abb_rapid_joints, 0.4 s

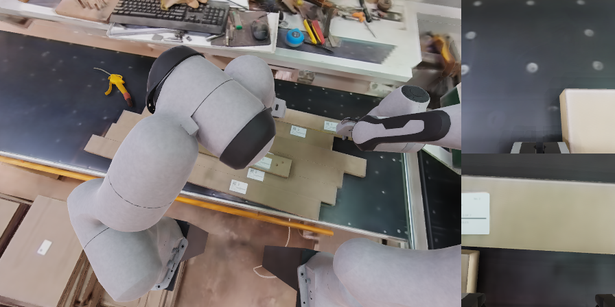R joints -33 25 21 -136 -23 158 53, 490 -353 67, -1 0 -100, 0 -100 0, 76. L joints -41 42 14 -122 -7 185 23, 563 29 26, 39 -4 -92, -5 -100 2, 5. Camera 32 51 827, 37 7 -93, 21 -98 1
T_ROB_R: MoveAbsJ [-32.8,24.6,21.1,-136.3,-23.0,157.6,53.1], vmax, fine, tool0;
T_ROB_R: g_MoveTo 75.8;
T_ROB_L: MoveAbsJ [-40.9,42.4,14.3,-122.5,-7.0,184.9,22.6], vmax, fine, tool0;
T_ROB_L: g_MoveTo 4.8;

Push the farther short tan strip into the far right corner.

T_ROB_R: g_MoveTo 78.0;
T_ROB_L: MoveAbsJ [-55.9,48.2,21.7,-112.5,-10.4,176.0,12.9], vmax, fine, tool0;
T_ROB_L: g_MoveTo 5.3;
